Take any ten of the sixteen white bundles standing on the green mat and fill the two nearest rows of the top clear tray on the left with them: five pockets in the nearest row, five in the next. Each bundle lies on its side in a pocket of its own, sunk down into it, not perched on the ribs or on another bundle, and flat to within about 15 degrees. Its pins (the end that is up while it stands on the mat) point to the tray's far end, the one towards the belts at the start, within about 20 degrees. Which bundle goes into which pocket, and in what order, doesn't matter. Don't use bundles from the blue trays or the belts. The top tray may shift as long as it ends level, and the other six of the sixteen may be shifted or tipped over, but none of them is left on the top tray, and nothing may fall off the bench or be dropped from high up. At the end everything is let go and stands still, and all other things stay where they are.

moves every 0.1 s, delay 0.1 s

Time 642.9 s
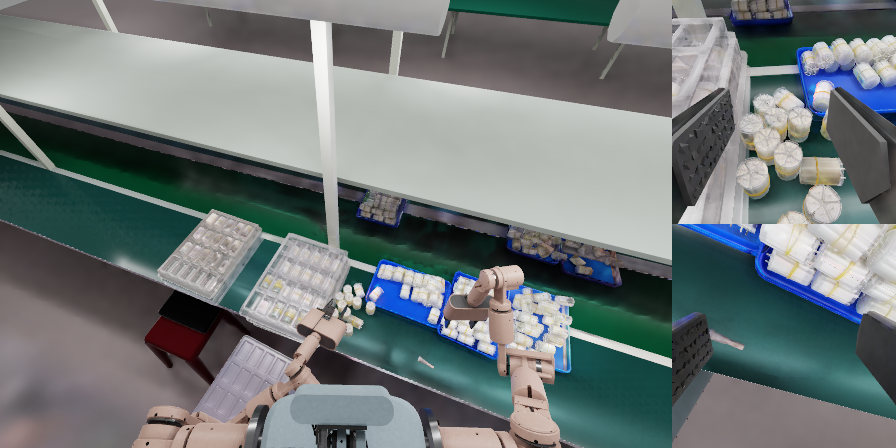C551 R602790368501600499600499497082e620756323 L492784388541543580589500455052e410785284

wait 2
L500505499e497501498
L498517495501498500500e493503489
L497532488501497500500e489505479
L499546478501498501500e486505470
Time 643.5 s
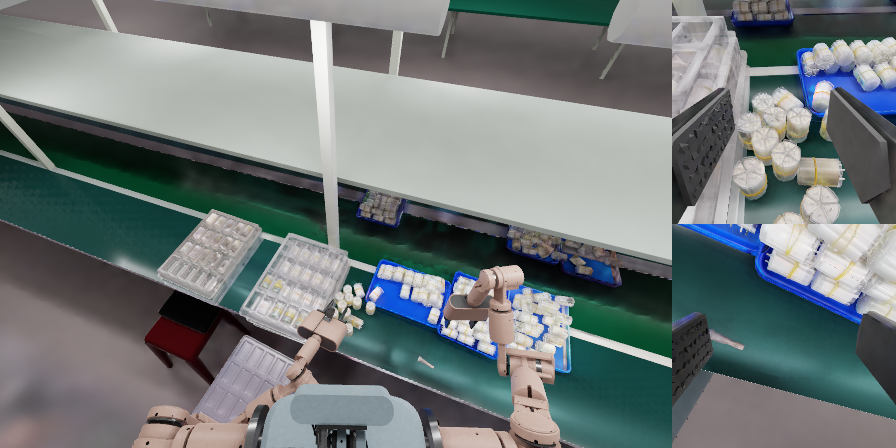C551 R602790368501600499600499497082e620756323 L492788387540542582590499457052e409785281

L504553467e484504465
L509555457500503502500e484503464
L513551453500505502500e485501466
L513543456499506501500e487500473
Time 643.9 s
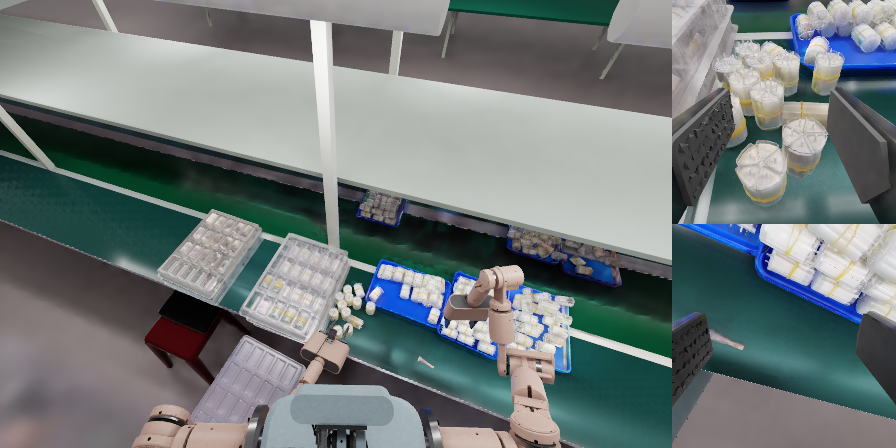C551 R602790368501600499600499497082e620756323 L495810371540541582590500456052e403787268

L509528469499505501500e491500483
L503512486e496500492
L501503496
hold
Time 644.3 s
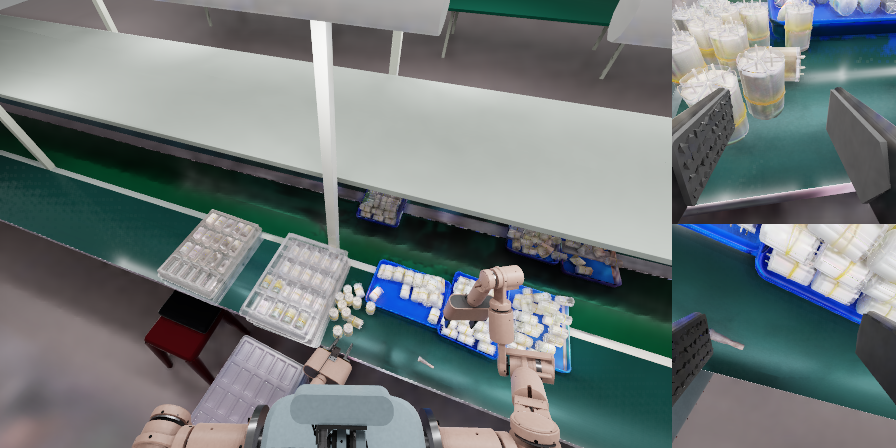C551 R602790368501600499600499497082e620756323 L497818363543542579588500452052e400787263

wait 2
L502503505
L505507509
L506508511e516499494
L506507511e519498491
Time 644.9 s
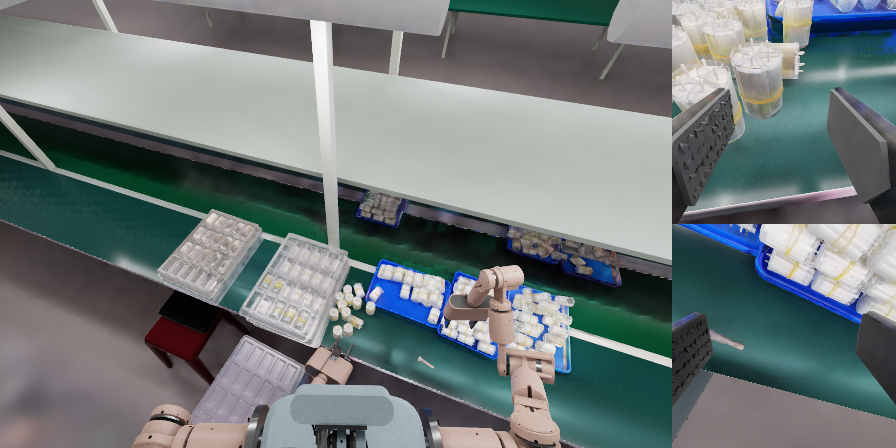C551 R602790368501600499600499497082e620756323 L498820366544542579587501451052e402787263

L506508510
L506508511
L506507512
L506506511
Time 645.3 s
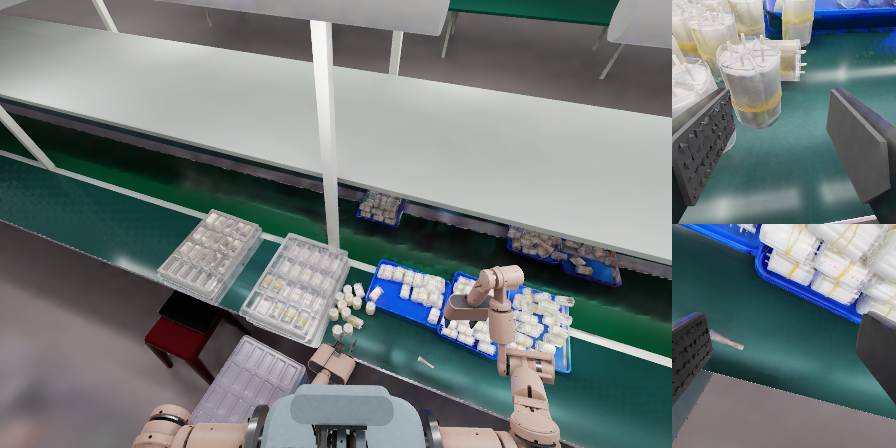C551 R602790368501600499600499497082e620756323 L501823370544543579587500451052e407786263

L501504511e505500505
L496502513e501500505
L493502513
L493502513
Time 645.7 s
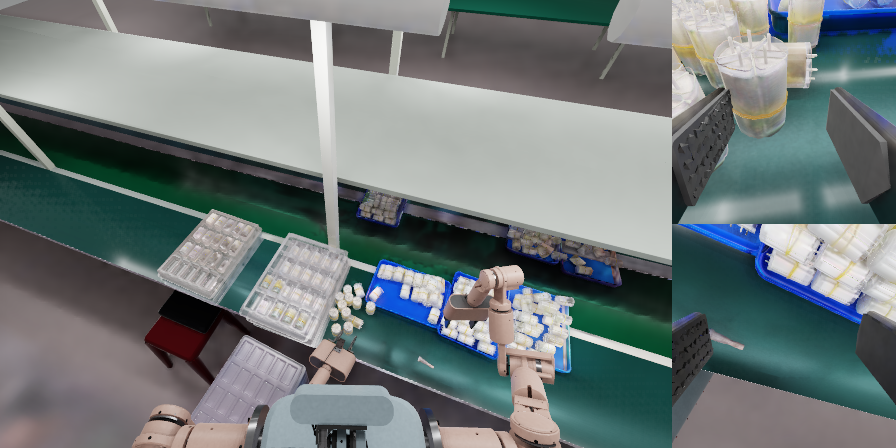C551 R602790368501600499600499497082e620756323 L501824375544542579588500452052e408786267

L499501513
L504500513
L505500511
L503499506500500500478
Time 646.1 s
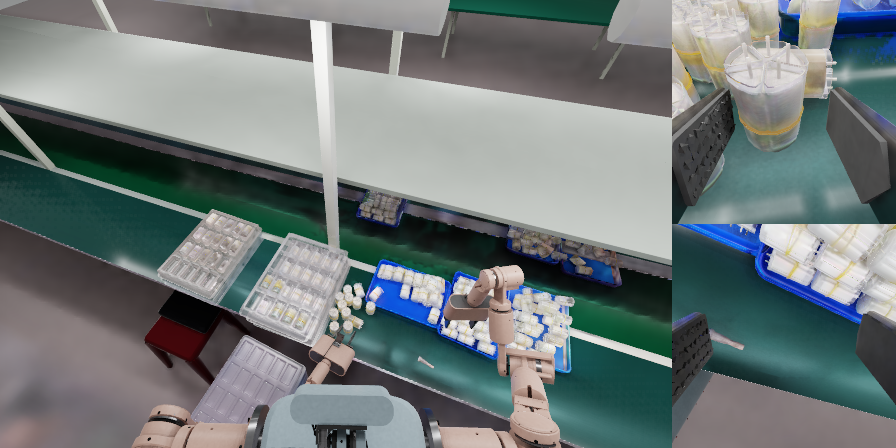C551 R602790368501600499600499497082e620756323 L501825379544542579587501451052e409786270

L501499502500500500478
L500500500500500500490
L499500500500500500491
L500500500500500500491
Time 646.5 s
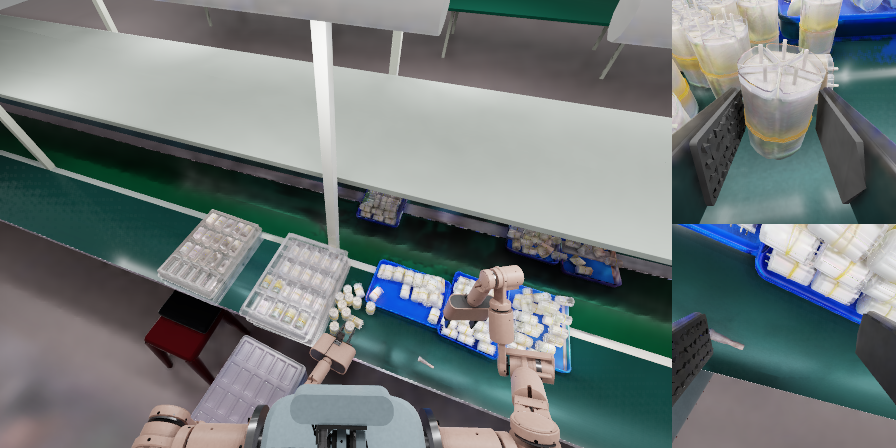C551 R602790368501600499600499497082e620756323 L501825380544542579587500452040e410786272

L500500500500500500491
L499484500498500501490
L499468500496499502490
L503458505490498502490
L504455510485498505490
L508456514483499505490
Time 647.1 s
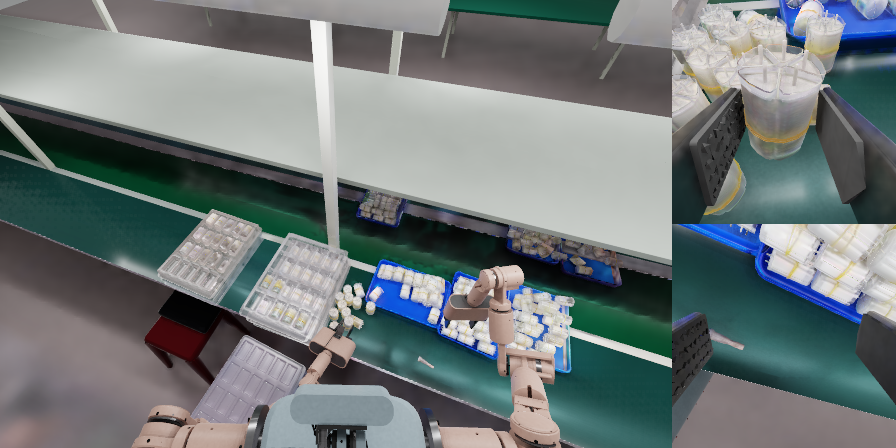C551 R602790368501600499600499497082e620756323 L500811382538556574588501453040e415784281

L509460516483499505490
L510461520483498506490
L511460523484498506490e522453589
L511458527485498507490
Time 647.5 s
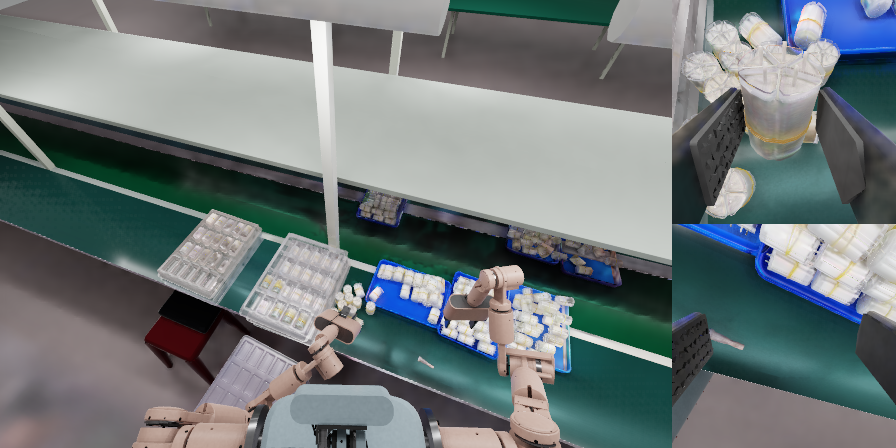C551 R602790368501600499600499497082e620756323 L505797387531576557590496456040e429769307

L508457531486499508490
L510455534485499508490
L511453537485500508490
L505467526493500505490
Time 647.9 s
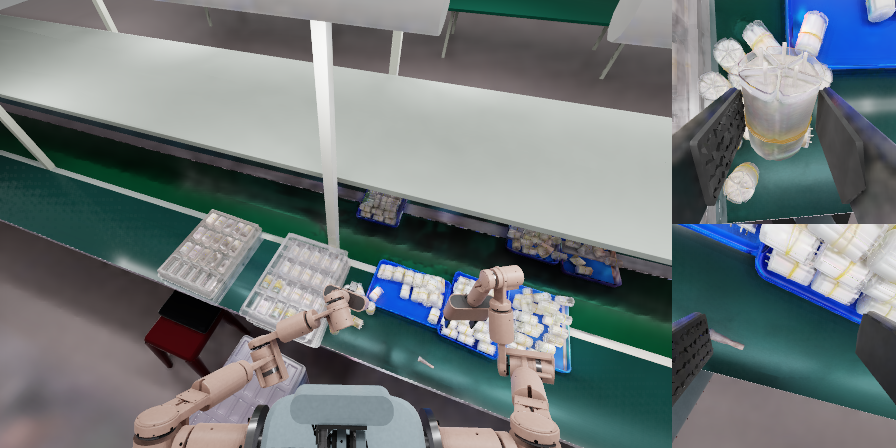C551 R602790368501600499600499497082e620756323 L509784398520591536590497457040e432741338

L499482513
hold
hold
hold
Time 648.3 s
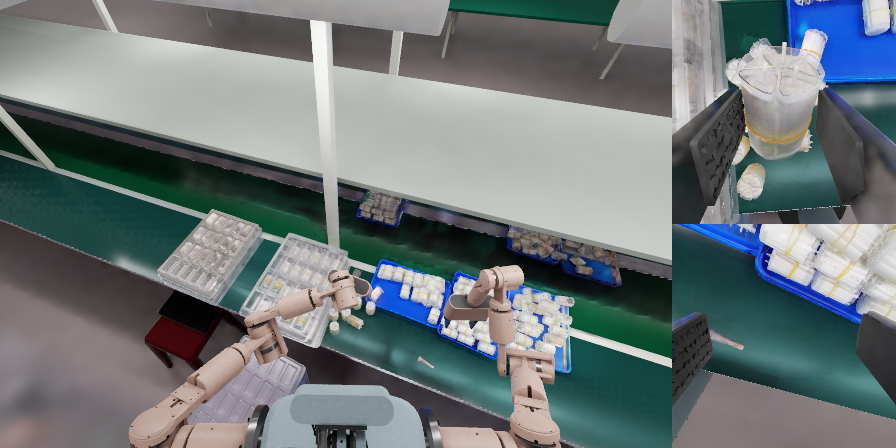C551 R602790368501600499600499497082e620756323 L509779402519591536591498458040e432725346

L490501506499499502490e498497502
L465502520497497505490e493494505
L434503534494495509490e486491508
L408505537490493512490e481488510
L395505528486493512490e478485511
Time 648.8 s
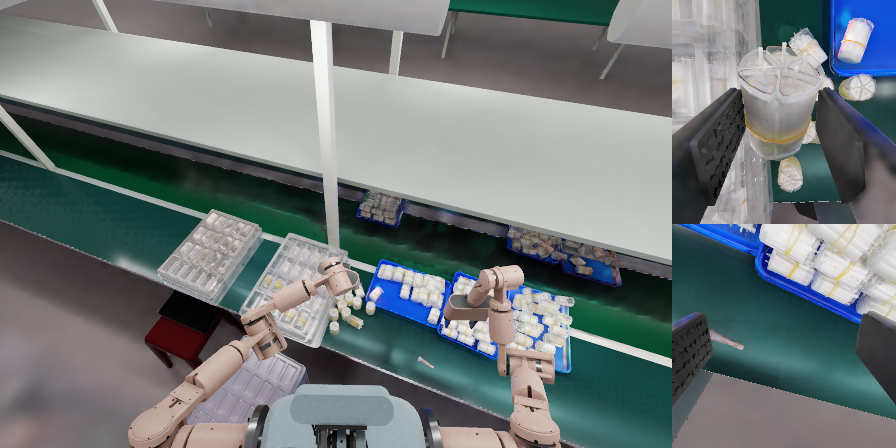C551 R602790368501600499600499497082e620756323 L486781413505596529592506461039e428722349

L395506512482495509490e477484510
L406506496479497505490e477484509
L426504485479498501490e481484507
L449502482483499498490e485488505
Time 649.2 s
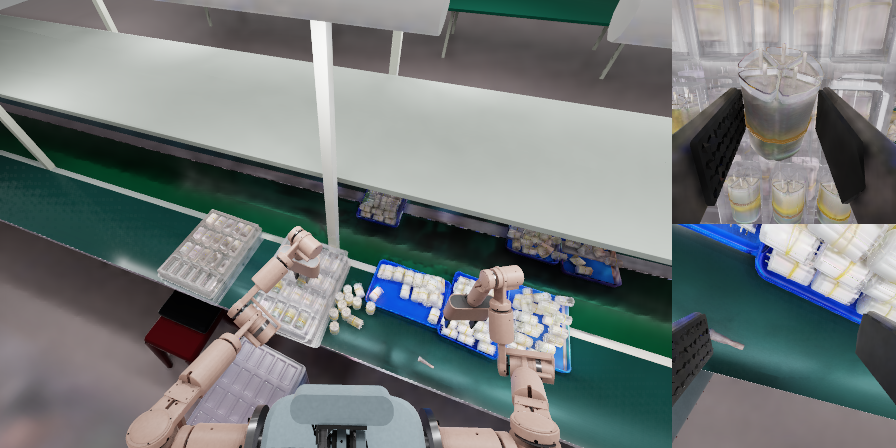C551 R602790368501600499600499497082e620756323 L451783414495600505592506462039e420717352

L471500486490500498490e489495503
L489499494497500499490e494500501
L498500499
hold
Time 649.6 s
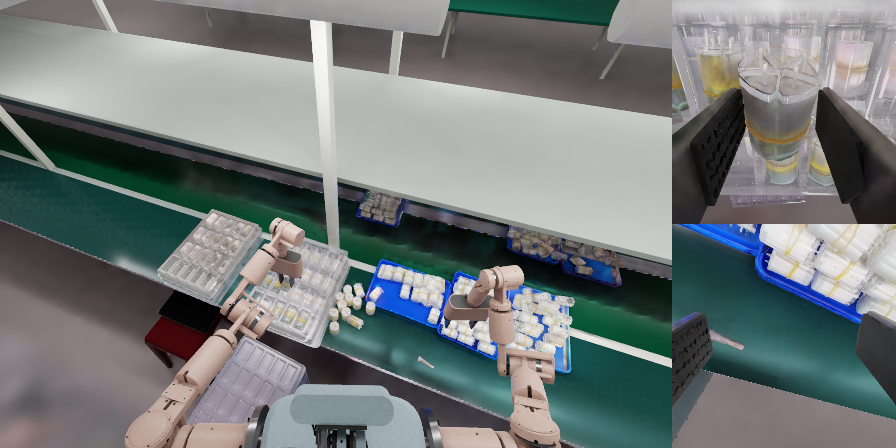C551 R602790368501600499600499497082e620756323 L440783411497600493592501462039e416715354

hold
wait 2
L499506500
L498511499
L498515498
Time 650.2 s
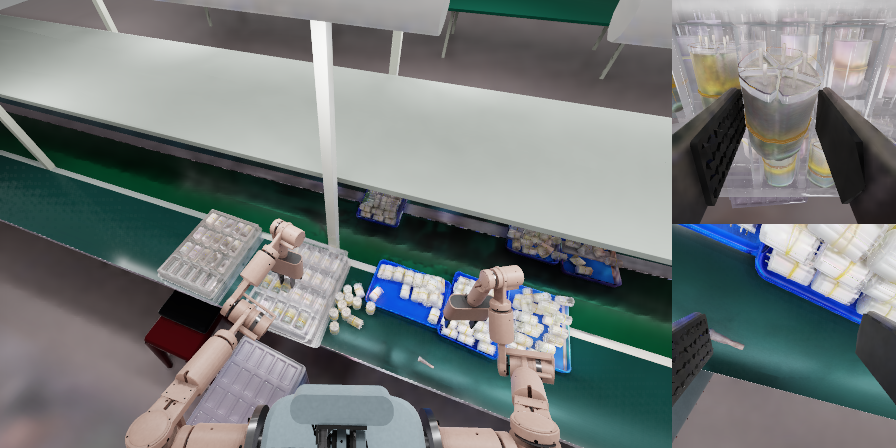C551 R602790368501600499600499497082e620756323 L440786410497600492592500462039e416716353

L498515498
L498509499e493502501
L499509499e493500502
L498513500
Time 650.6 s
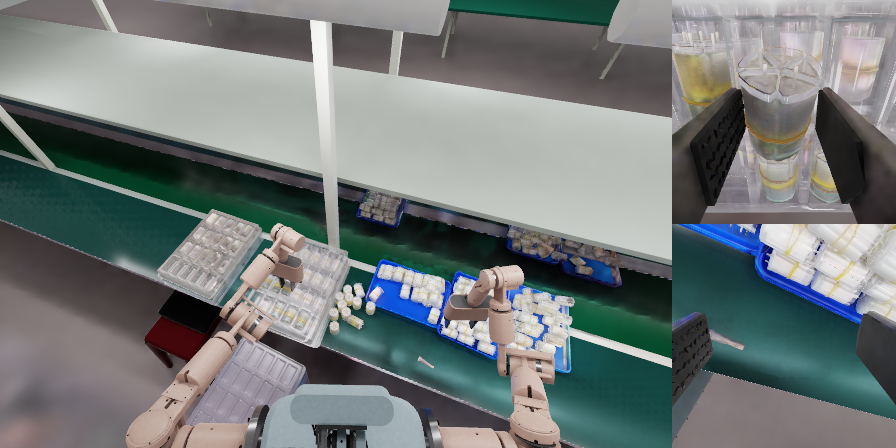C551 R602790368501600499600499497082e620756323 L439790410497600493592500462039e414719353

L499515500
L499515499
L500509499499500500514
L500503499499500500513
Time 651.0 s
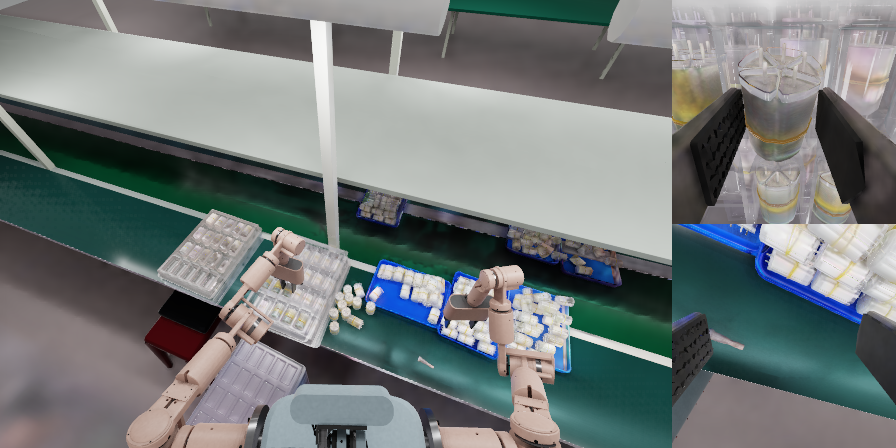C551 R602790368501600499600499497082e620756323 L439796410497600492593500462045e414721353

L500500500500500500506
hold
hold
hold
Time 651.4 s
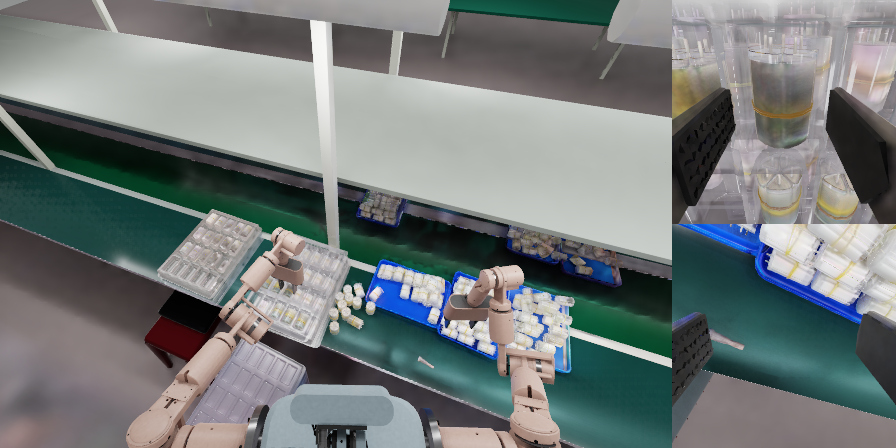C551 R602790368501600499600499497082e620756323 L439795410497600492592500462052e413721353

L503492499502508498500
L505484499504515497500
L506485499504518497500
L508487498504518497500e483508500
